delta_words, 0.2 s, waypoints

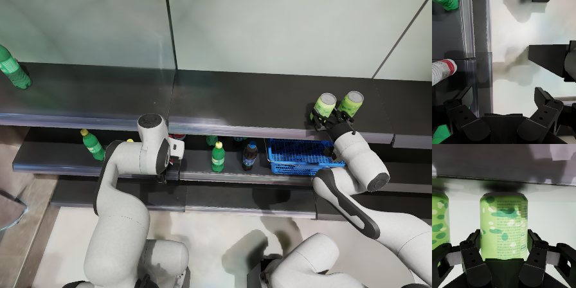R 413 744 627, -22 16 96, -98 0 -22, 59. L -182 947 469, 0 100 -1, -4 -1 -100, 85. Camera 1250, 2 84 54, 100 -2 0

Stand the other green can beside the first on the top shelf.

R right 2 down 2 tipaway 1 open 19
